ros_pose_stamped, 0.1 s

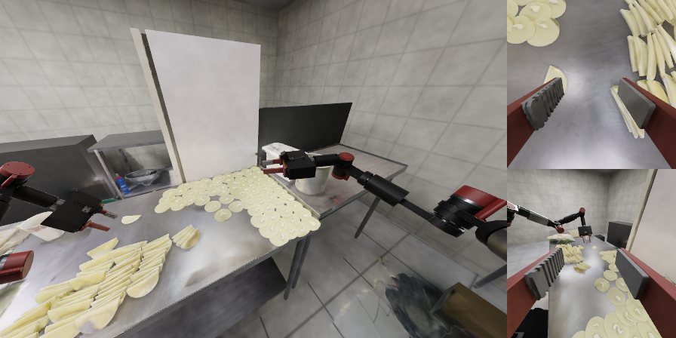R 568 -46 322, -1 99 -12, 100 1 0, 56. L 513 622 79, 21 -54 -82, -95 -32 -3, 59. Base. Camera 100 2 583, 87 0 -50, 0 -100 0
right_pose: {position: {x: 0.5684, y: -0.0457, z: 0.3222}, orientation: {x: -0.526, y: -0.532, z: -0.466, w: 0.472}}
right_gripper: {position: 0.0560}
left_pose: {position: {x: 0.5132, y: 0.6220, z: 0.0793}, orientation: {x: 0.771, y: -0.560, z: 0.254, w: 0.166}}
left_gripper: {position: 0.0585}
base: {forward: 0.0000, left: 0.0000, turn_left: 0.000}

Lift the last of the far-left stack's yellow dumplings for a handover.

right_pose: {position: {x: 0.5681, y: -0.0456, z: 0.3223}, orientation: {x: -0.525, y: -0.533, z: -0.466, w: 0.473}}
right_gripper: {position: 0.0566}
left_pose: {position: {x: 0.5131, y: 0.6221, z: 0.0795}, orientation: {x: 0.771, y: -0.559, z: 0.255, w: 0.166}}
left_gripper: {position: 0.0582}
base: {forward: -0.0050, left: 0.0087, turn_left: -0.016}
